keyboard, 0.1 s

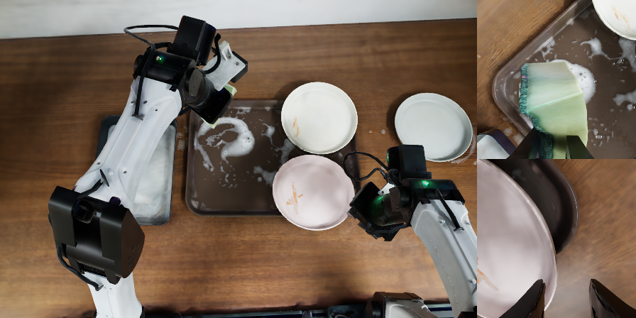R 243 825 188, -24 97 10, 71 25 -66, 31. L -50 709 396, 27 92 29, 75 -1 -67, 17. Camera 892, -1 93 36, 100 1 0

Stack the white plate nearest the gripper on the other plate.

R> a2 f5 w2 L> x17
